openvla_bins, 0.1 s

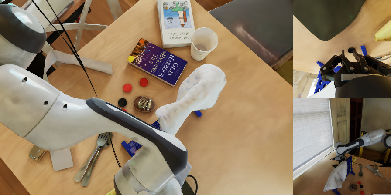R 29 190 899, -6 -21 98, -99 16 -3, 43. Camera 941, 0 -26 -97

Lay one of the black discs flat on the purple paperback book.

126 128 127 128 128 127 145
